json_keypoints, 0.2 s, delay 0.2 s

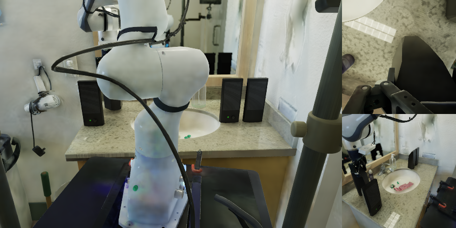R 609 349 184, -4 -3 -100, -54 84 0, 76. Camera -564 -122 526, 90 14 -40, 15 -99 0
{"arm": {"points": [614.4, 351.8, 303.5, 635.6, 308.4, 183.6, 583.3, 389.0, 183.7]}}

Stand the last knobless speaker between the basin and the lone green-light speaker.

{"arm": {"points": [600.0, 337.4, 316.5, 622.4, 320.7, 196.4, 575.7, 352.2, 196.5]}}
